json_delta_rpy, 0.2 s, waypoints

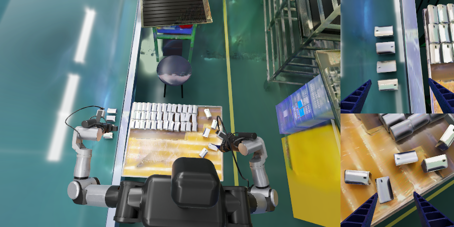R 328 -249 106, 27 44 -86, 86 -51 1, 65. L 394 471 150, 46 -3 -89, -6 -100 0, 103. Camera 68 48 1319, 34 2 -94, 4 -100 -1

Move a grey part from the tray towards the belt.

{"right": {"position": {"x": -7.1, "y": -0.9, "z": -5.5}, "rotation": {"roll": -1.1, "pitch": 0.8, "yaw": 2.9}, "grip": 0.62}, "left": {"position": {"x": 3.7, "y": 8.8, "z": -2.7}, "rotation": {"roll": 0.2, "pitch": 1.6, "yaw": 0.5}}}
